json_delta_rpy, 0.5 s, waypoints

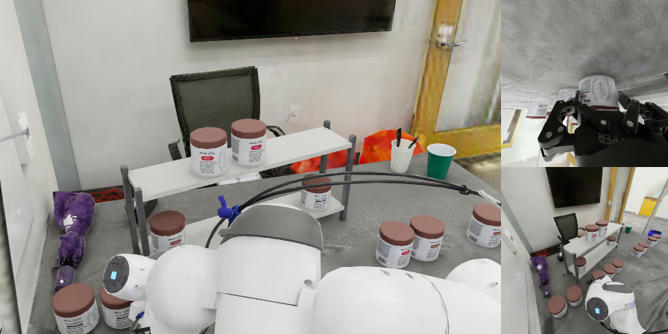R 576 305 38, 47 -53 -70, 76 66 1, 86. Camera -259 433 843, 84 -26 -48, -29 -96 0

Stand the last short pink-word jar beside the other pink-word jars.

{"arm": {"position": {"x": -4.7, "y": -5.7, "z": -2.9}, "rotation": {"roll": -0.1, "pitch": 1.0, "yaw": -1.7}, "grip": 1.00}}
